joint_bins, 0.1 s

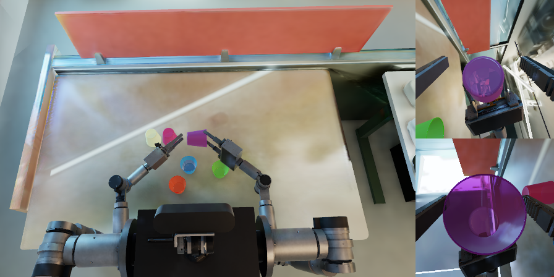R joints 95 -101 -87 -77 81 49 -5, 453 -38 235, 66 75 -7, -8 -2 -100, 79. L joints -76 -114 89 -103 -77 56 18, 450 74 239, 65 -75 11, -21 -4 98, 80. Camera -23 -19 1367, 38 -2 -92, -3 -100 1

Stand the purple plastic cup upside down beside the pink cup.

128 128 128 128 128 128 128 188 128 127 128 127 129 128 127 222
